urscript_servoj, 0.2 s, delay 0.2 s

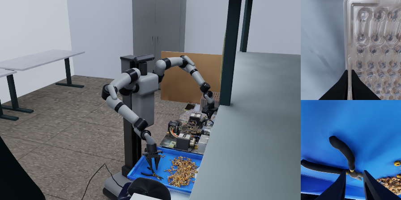R joints -53 71 -63 -92 -58 -25 -41, 511 -400 32, 36 -21 -91, 51 86 1, 24. L joints -65 85 -83 -106 2 15 -54, 369 392 35, -1 0 -100, -100 -10 1, 5. Torso joints 487. Base. Camera 1346 -1308 881, -65 68 -34, 72 69 0
servoj([-0.9222, 1.2375, -1.0999, -1.5974, -1.0209, -0.4373, -0.7089]) # right
rq_move(187) # right
servoj([-1.1323, 1.4822, -1.4444, -1.8460, 0.0394, 0.2554, -0.9401]) # left
rq_move(241) # left
set_torso([0.487])
set_base([0.000, 0.000, 0.0000])

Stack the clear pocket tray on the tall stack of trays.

servoj([-1.0307, 1.3803, -1.0999, -1.6516, -0.8612, -0.5238, -0.7631]) # right
rq_move(183) # right
servoj([-1.1515, 1.4958, -1.4436, -1.8622, 0.0410, 0.2564, -0.9607]) # left
rq_move(255) # left
set_base([0.000, 0.000, 0.0001])
